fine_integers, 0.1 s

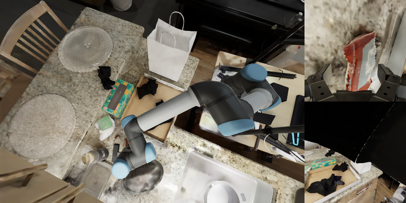R 473 643 -73, 8 -29 -95, 26 -92 31, 70. Camera 374 564 827, 11 -24 -96, -91 -41 0
47334,64251,-7344,28059,3904,589,6967

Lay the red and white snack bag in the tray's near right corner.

47336,64252,-7346,28066,3910,599,3665
